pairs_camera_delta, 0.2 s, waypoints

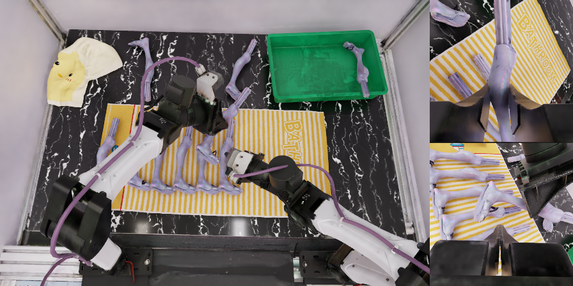R 36 31 789, -79 -42 44, 43 -90 -8, 0. L 19 -60 840, 72 -18 67, 67 43 -61, 26. Camera 911, 1 -31 -95

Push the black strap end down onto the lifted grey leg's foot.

R: position x=-7 y=-14 z=+1 rotation rx=+1.5 ry=-2.1 rz=+4.3 | L: position x=+0 y=+2 z=+2 rotation rx=-0.3 ry=-0.1 rz=+0.3 grip=-26
